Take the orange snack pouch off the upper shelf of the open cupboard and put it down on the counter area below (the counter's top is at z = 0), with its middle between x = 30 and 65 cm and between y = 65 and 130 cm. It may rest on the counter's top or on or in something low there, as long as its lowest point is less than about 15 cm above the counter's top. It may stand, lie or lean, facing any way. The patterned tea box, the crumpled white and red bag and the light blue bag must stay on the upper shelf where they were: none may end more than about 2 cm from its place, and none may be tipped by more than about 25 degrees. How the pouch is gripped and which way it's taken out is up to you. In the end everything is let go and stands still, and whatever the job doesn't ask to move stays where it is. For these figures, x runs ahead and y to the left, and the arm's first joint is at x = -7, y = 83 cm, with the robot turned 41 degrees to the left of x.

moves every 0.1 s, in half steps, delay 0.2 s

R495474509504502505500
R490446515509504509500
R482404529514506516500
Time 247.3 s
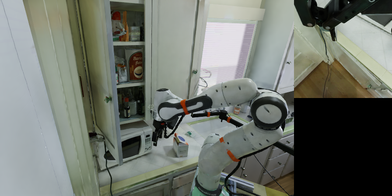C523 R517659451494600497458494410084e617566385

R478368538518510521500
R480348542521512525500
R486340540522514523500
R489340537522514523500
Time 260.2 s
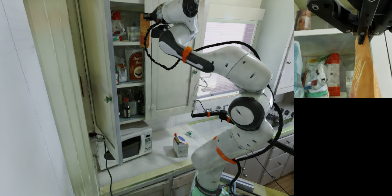C523 R502479490457501590410497457002e596561379

R487496491
R491498495
R496498500
hold
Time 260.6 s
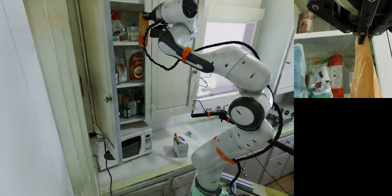C523 R500479489456500590410496456002e596561379

hold
hold
hold
hold
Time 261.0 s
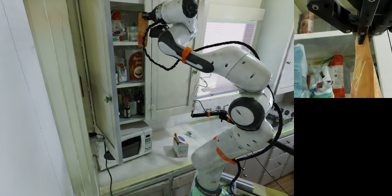C523 R500479489455500589411495455002e595561379

hold
hold
hold
R502496501
R502496501
R502496501
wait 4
R502532501495498488498
R504562502490496481498
R504586500485494474498
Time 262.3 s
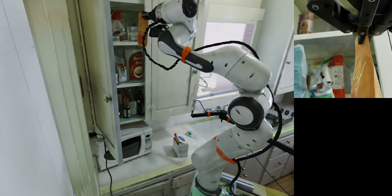C523 R500478489455500589411496455002e596560379

R506604497480492469498
R510612490479490466498
R514612487481490467498
R516614483481490467498
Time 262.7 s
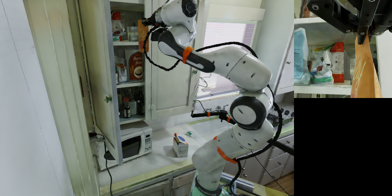C523 R499490491454514588412503453002e598561380

R517616484479490466498
R516614486479492466498
R516614486479490466498
R516614486479490466498
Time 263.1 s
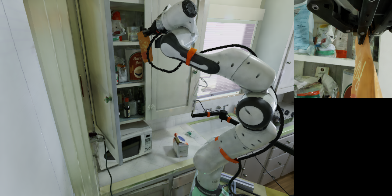C523 R500504491454529584415512449002e602562380

R516610486480490469498
R516610486480490469498
R516612486481490467498
R518610487480490469498
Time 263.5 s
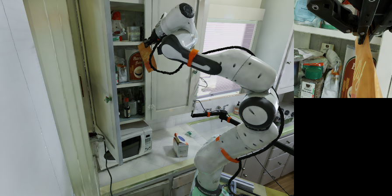C523 R500519491456544578419519444002e604562381

R518610487480490469498
R518610487481490467498
R518606487480490469498
R515608488480490469498
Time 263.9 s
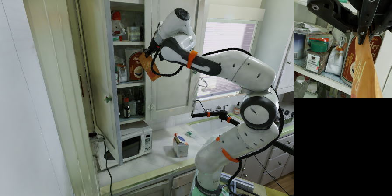C523 R502533491461558572425525439002e605562382

R516608491478490468498
R514604491480490469498
R514604491480490469498
R514606491481490467498
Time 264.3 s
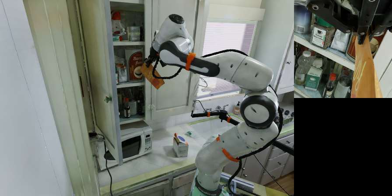C523 R503548491468570564432530433002e605561384

R515604492480490469498
R515606492480490469498
R515606492482490470498
R517608493483490468498
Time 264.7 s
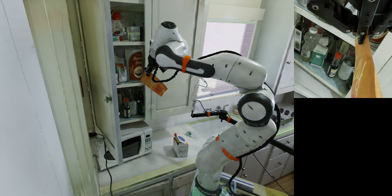C523 R503563491477580556440533427002e604560386

R516580491487494477498
R516580491490494476498
R519584490490492476498
R523596492490490472498
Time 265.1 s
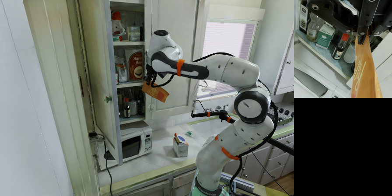C523 R504576492485586549447535423002e602559388

R522576493493492478498
R523578494494492477498
R524582497497492476498
R526594498496492473498
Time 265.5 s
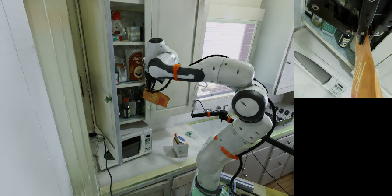C523 R504587491492590544454536419002e600559390

R524574497498494478498
R523576499501492478498
R522580501502490479498
R521590502505488478498
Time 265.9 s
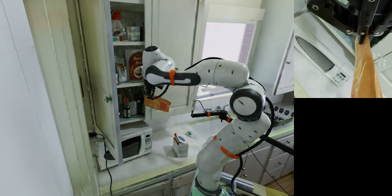C523 R505599491500592540461537416002e599558391

R518572500505490482498
R518576500507488483498
R518578500507486483498
R520590501508486481498
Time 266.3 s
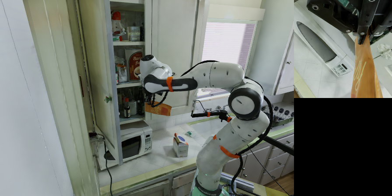C523 R506611491506591540468540414002e598558392

R518570500508488484498
R518574500510488485498
R518578500511486483498
R519590499511484483498
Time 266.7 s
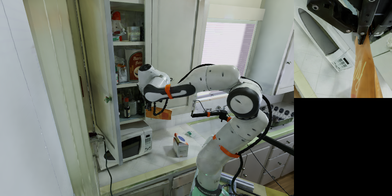C523 R507622492510590542476543413002e597558393

R517570498509488487498
R517574498511488488498
R518576500514486487498
R518588500516484486498
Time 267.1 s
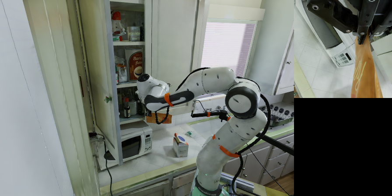C523 R507634493513588545485546413002e595557394

R519570499513490489498
R520574497513492489498
R520576501515490490498
R520588504515488488498
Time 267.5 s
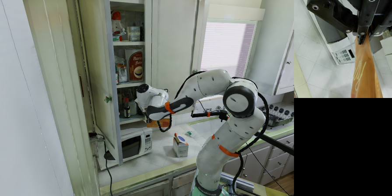C523 R508646493514586549496550414002e593557395

R520570501514492491498
R520574501514492491498
R517576502514492491498
R519588503515490490498
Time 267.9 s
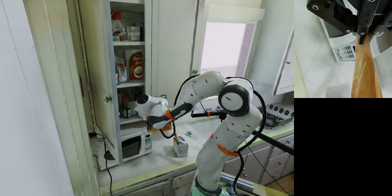C523 R509657494515583554504554416002e589556397

R518570500513492493498
R515574501512492495498
R514576503514492496498
R514588503515490497498
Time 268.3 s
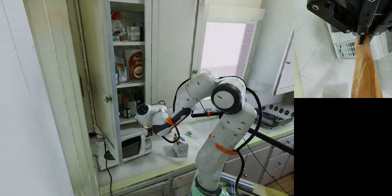C523 R509669494516579559512558419002e583556401

R514570499512492499498
R513576498512492504498
R511578501513492505498
R512588502515492506498
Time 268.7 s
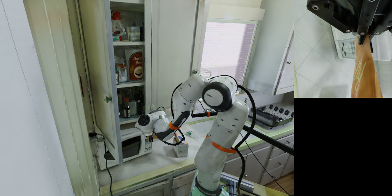C523 R510680496514576564518562423002e576556407

R513572498511494506498
R508576498509494509498
R504578500511494513498
R500586504514492516498
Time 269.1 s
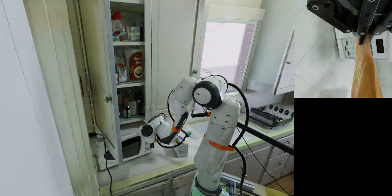C523 R511692496510572569520566428002e569557414

R501568503510494515498
R500574504510496515498
R500574509514494516498
R499584511517494518498
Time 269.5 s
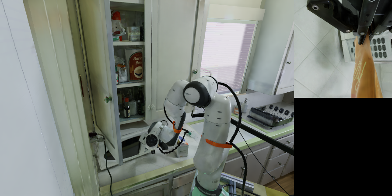C523 R511703497503569572519571432002e561561422

R499566506513494514498
R494572503512494515498
R491570504511492517498
R492568502513492518498
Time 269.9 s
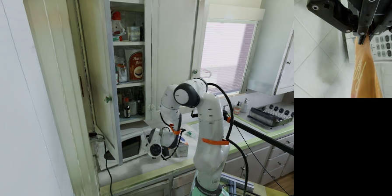C523 R512715499497564577517576437002e553566431

R493564501511494517498
R493544496509496514498
R491536495506496510498
R491526495504496509498
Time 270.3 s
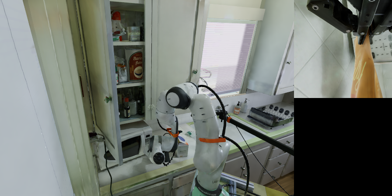C523 R512725500492560580514580442002e546572438

R491520495504496509498
R494518494502496508498
R495510493502496508498
R495508493502496508498
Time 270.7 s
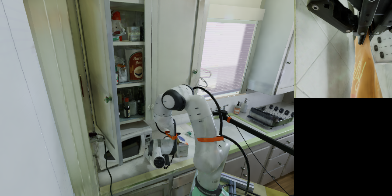C523 R511730501491559580514581442002e542577442

R497508494503496506498
R498508492503498506498
R498510492502498505498
R496504491501498507498
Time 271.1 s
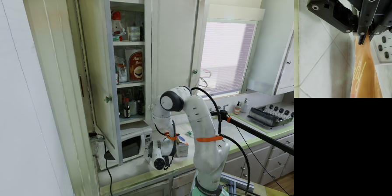C523 R511732501490558581514581443002e541579443

R496498491501496507498
R496494491503496506498
R498490490503498506498
R498490490503498506498
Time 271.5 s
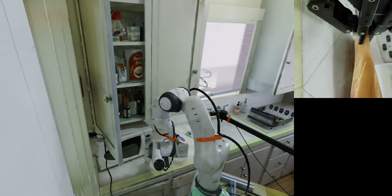C523 R511734501490559580514581443002e540580444

R497490489502498505498
R498490490502496505498
R501490489
R504490493
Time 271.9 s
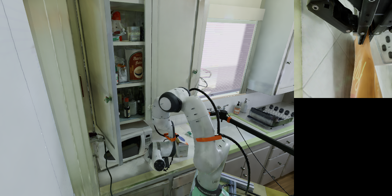C523 R510734501489558581513581443002e539581444

R505490496
R501490498
R500490500
R499492502
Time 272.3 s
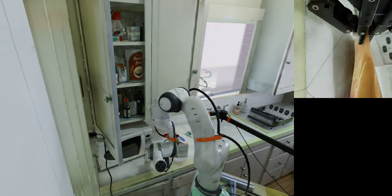C523 R510734500488558581512582444002e539580444

R500494500
hold
hold
hold
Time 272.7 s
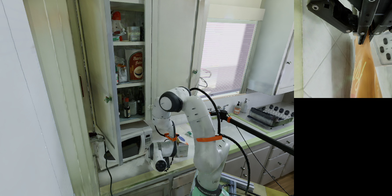C523 R510733500487557581512582444002e540580443

hold
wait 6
R500504500498500499540
R500504500498500499540
R499504497498500499540
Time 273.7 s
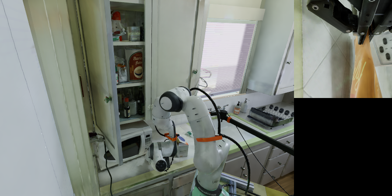C523 R510733500487557581512582444006e540579443

R500506496498500499540
R500508491498500499540
R502508488500500500540
R503510481500502500540
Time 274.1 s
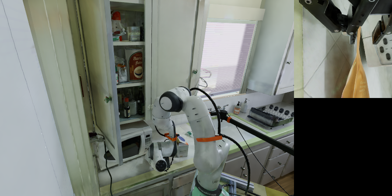C523 R510733500487557581512582444038e540579443

R505512478500502500538
R506510476500502500530
R509510475502504501522
R512508468502504501514
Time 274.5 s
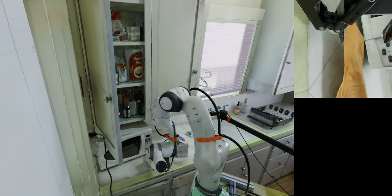C523 R510733497486558580514581443071e539579443

R513506462504506502505
R516496449504506502500
R517486443504506502500
R515452451491506500500
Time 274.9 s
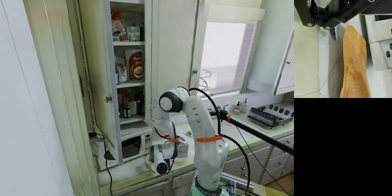C523 R511734492486559580514581443084e539579441

R513416462480506499500
R511382479470506497500
R514356491464504495500
R520346501461504493500
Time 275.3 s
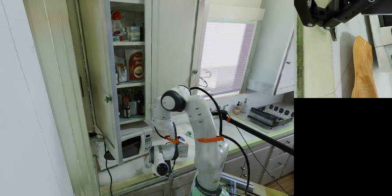C523 R510730484488567574514574435084e545573435

R522344501460502495500
R520388501472500497500
R518430500487500500500
R520474497
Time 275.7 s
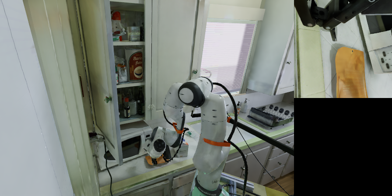C523 R510709484490581558515559420084e562561423

R518498496
R515506501
R512504504
R510502507
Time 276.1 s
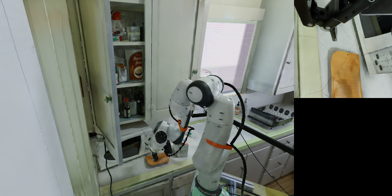C523 R511706483490582557516557420084e568558418

R508502506
R504500505
hold
hold
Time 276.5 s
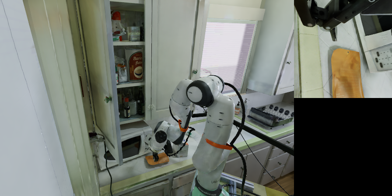C523 R513706483491582556515557419084e568558418

hold
hold
hold
hold
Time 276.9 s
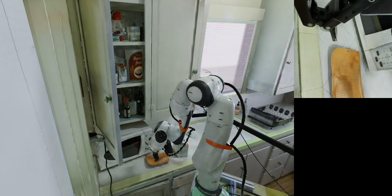C523 R513706483491582556515557419084e568558418

hold
hold
hold
hold
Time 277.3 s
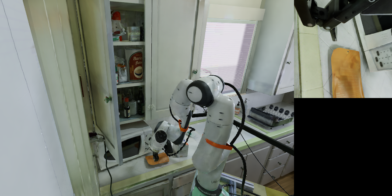C523 R513706483491582556515557419084e568558418

hold
hold
hold
hold
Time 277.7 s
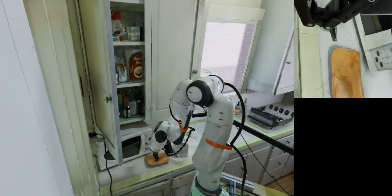C523 R513706483491582556515557419084e568558418

done
